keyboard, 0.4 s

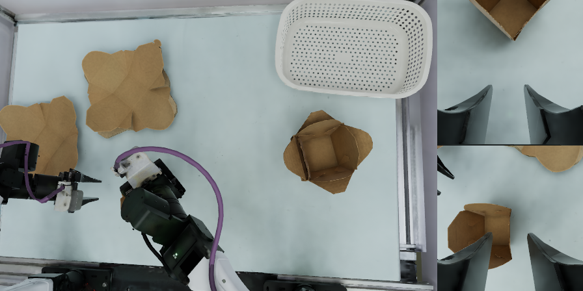R -239 703 -11, -55 65 53, 78 17 60, 45. L -418 779 -31, 75 65 -11, -14 0 -99, 41. Camera 872, -13 99 10, 99 13 0

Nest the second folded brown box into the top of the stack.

R> a12 f43 s2 j1 x7 L> x1
